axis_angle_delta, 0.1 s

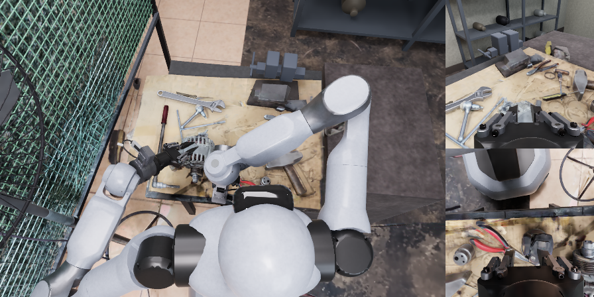R 258 46 104, 13 -3 -99, 17 98 -1, 39. L 378 155 177, 54 -68 -50, -78 -62 0, 21. Camera -37 57 1161, 38 0 -93, -4 -100 -1

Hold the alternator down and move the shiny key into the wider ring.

right position: 0.0 0.1 0.4; rotation: 0.98 -0.12 -0.16 0.4; gripper: 4.0
left position: 0.0 0.0 0.0; rotation: -0.15 0.50 0.85 0.1; gripper: 2.0
